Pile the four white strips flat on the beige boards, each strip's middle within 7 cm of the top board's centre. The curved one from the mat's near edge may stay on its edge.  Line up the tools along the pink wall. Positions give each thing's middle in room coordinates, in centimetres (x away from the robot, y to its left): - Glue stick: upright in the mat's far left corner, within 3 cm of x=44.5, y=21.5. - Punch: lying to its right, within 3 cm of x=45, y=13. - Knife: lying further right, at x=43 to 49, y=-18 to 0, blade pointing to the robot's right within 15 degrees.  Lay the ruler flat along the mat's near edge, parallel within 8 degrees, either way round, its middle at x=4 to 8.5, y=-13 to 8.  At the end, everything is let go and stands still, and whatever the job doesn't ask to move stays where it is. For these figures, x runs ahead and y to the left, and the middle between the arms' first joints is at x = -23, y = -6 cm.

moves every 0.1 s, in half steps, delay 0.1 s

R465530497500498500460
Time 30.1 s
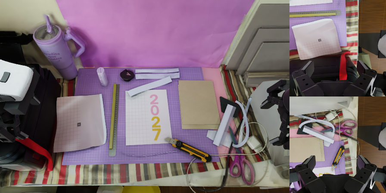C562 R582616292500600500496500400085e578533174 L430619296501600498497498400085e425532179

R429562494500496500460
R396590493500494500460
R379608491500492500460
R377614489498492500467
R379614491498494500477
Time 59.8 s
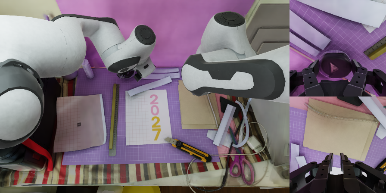C562 R553662344500600500524500403016e577534248 L484684381476594526428501431062e440564283

L497486484
L497488484
L495492487
L494496491
L495500495
L496502499
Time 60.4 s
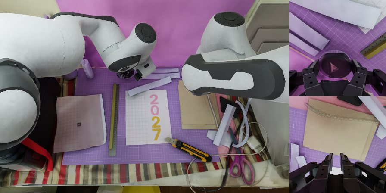C562 R553662344500600500524500403016e577534248 L484682379476594525428500431062e439563282

hold
hold
hold
L504502501
hold
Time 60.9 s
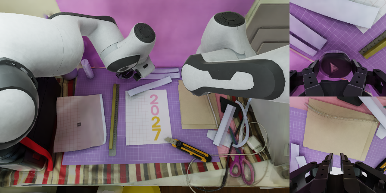C562 R553662344500600500524500403016e577534248 L483682379476594524428499431062e439562282

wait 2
L458502505
L416502508
L377502510
L357500512
L381508509
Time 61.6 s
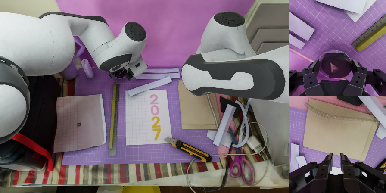C562 R553662344500600500524500403016e577534248 L473683380475594522429498430062e435562281

L415518504
L459522498506504499490
L489522498506504499490
L504518501506506499490
L505516505506504501490
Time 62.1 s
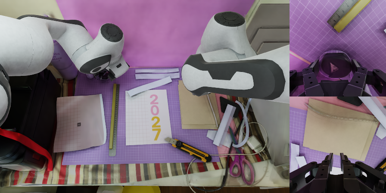C562 R553662344500600500524500403016e577534248 L458686380476595521429498429062e429560281

L504514509506504501490
L502512512508504500490
L503510514508504500490
L501510514508504500490
L501510512508502500523
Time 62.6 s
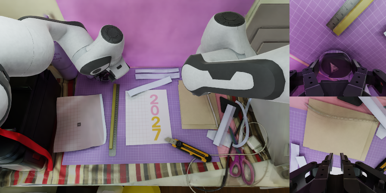C562 R553662344500600500524500403016e577534248 L459687379476595521429498430062e429560281

L501510512506502501523
L502510510506500501523
L504506507504500501516
L503504505502498500507
L503502504
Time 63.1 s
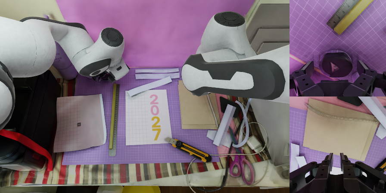C562 R553662344500600500524500403016e577534248 L459688380476594524428499431085e430561281

L499500504
L499498504
L499498504
L501498504
hold
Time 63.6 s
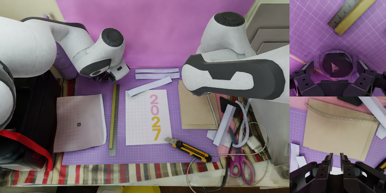C562 R553662344500600500524500403016e577534248 L459688380476594524428500431085e430561281

hold
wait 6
L507470486500502500500
L515438474498504498500
L524426431492522493500
L525422384486538491500
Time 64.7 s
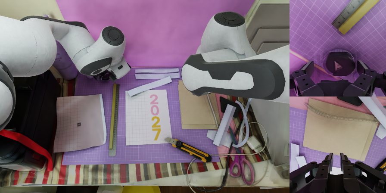C562 R553662344500600500524500403016e577534248 L460687381477594525428501431085e430561281

L518440341477554488460
L510458314473564487460
L505474301471570488460
L504482297471572490460
L505488301472572492468
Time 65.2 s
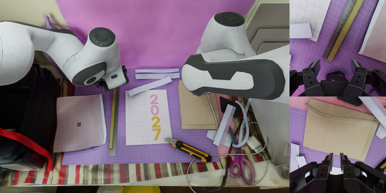C562 R553662344500600500524500403016e577534248 L468678358493599516409500459057e424547270

L504492307472570496478
L500518345479556498488
L493544381484542501500
L490540422490526500500
L490528453496516499500
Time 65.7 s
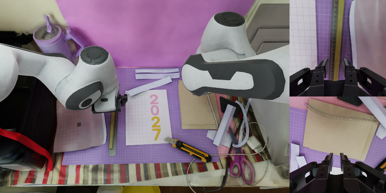C562 R553662344500600500524500403016e577534248 L471680331500600501400500492030e420540261

L491514475500510498500
L489506486500508500500
L487506488500508500500
L487506488500508500500
L487506488
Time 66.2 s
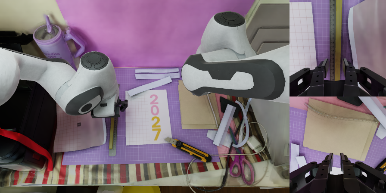C562 R553662344500600500524500403016e577534248 L472682328500600500400500496030e420540261

L490504490
L492500493
L495498497
L498494500
L498494502
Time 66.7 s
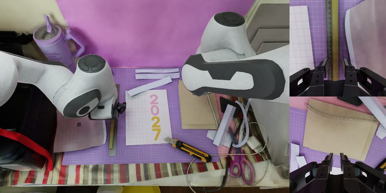C562 R553662344500600500524500403016e577534248 L470684326501600499400501498030e419540261

L498494502
hold
hold
hold
hold
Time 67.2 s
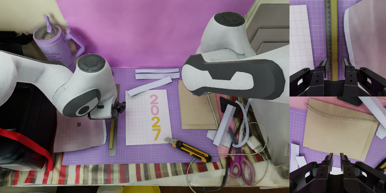C562 R553662344500600500524500403016e577534248 L470683327500600500400500498030e420540261

hold
L502508498
L504516499
L504524499
L506530499
L508530500
L511528502500494498500
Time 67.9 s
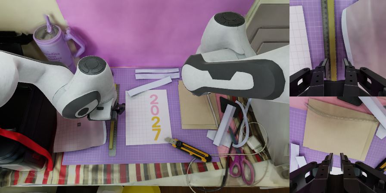C562 R553662344500600500524500403016e577534248 L469684326499600500400499501030e420540261

L511522502500494498500
L511518504500494498500
L511514506500494498500
L509512506500494498500
L509512504500494498470
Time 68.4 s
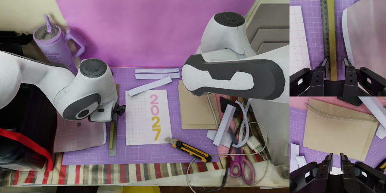C562 R553662344500600500524500403016e577534248 L469686326499600500400499501030e420541262

L509512504500494498470
L509512504500494498473
L507508505500496498483
L505508503498498498488
L505508503498498498488
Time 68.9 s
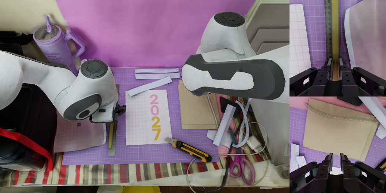C562 R553662344500600500524500403016e577534248 L470687326499600501400499498013e421541263

L505496503498498498488
L503486504
L503456504
L502426502
L498428500
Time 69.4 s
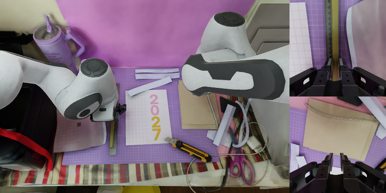C562 R553662344500600500524500403016e577534248 L471686326500600501400500497013e421541263

L487440497
L481460490497506507490
L484474483497506505490
L486482481495506503490
L486484481495504503490
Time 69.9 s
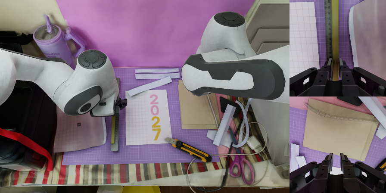C562 R553662344500600500524500403016e577534248 L472679329502600502400502496013e421538259

L485484485497504505490
L488486490
L494490493
L499496496
hold
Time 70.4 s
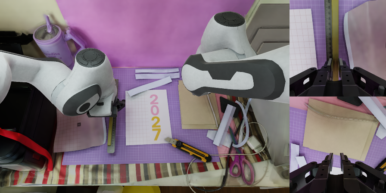C562 R553662344500600500524500403016e577534248 L470677326500600500400500498013e421536256

hold
L503504504
L503504504
L503504504
L503504504
L503504504
L503504504
L503504504
L517500474500468498490
L531498444500436498490
L544498417502412500490
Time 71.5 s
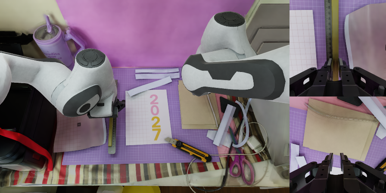C562 R553662344500600500524500403016e577534248 L471677325500600499400500491013e422536255

L548494400504400501490
L546490396507396505490
L538486398508394507490
L534486401509392506490
L531486404509390506490
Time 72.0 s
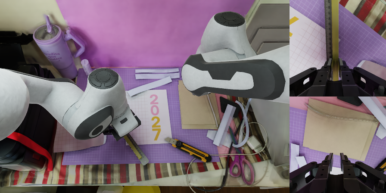C562 R553662344500600500524500403016e577534248 L482678307502600495424498435013e430532248

L531488404509390506490
L531490406509390506490
L529500416509404504490
L526508427509416504490
L514526450509440502490
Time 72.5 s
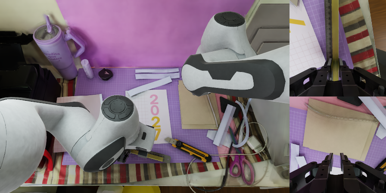C562 R553662344500600500524500403016e577534248 L490679289500600496479496402013e438529239

L508540470508458500490
L501540487506476499490
L503536495504486497490
L505532497501492496490
L508526500503494495490
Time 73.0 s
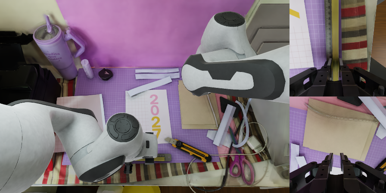C562 R553662344500600500524500403016e577534248 L490684284498600499500499400013e439530241

L513516501503496495490
L513508503
L515504503
L513502503
L513502501504498497514
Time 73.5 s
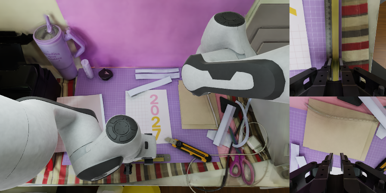C562 R553662344500600500524500403016e577534248 L490686283499600499501499400013e439532245

L511502502504498497514
L509502502502498498514
L506502501502498498506
hold
hold
